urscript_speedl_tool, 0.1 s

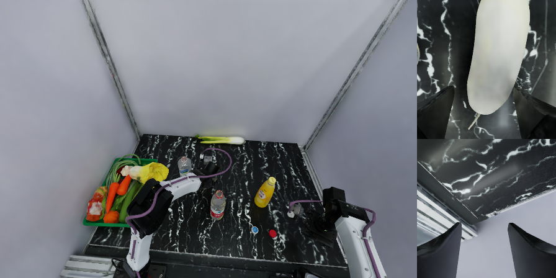R 460 741 195, 8 99 9, 51 -11 85, 52. L -6 831 477, 1 78 62, 100 2 -4, 66. Camera 868, 1 72 70, 100 -1 0

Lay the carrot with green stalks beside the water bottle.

speedl(in_tool([0.000, 0.000, 0.000, 0.00, 0.00, 0.00]), a=5) # right
rq_move(104) # right
speedl(in_tool([0.050, -0.158, -0.171, 0.00, 0.10, -0.08]), a=5) # left
rq_move(63) # left
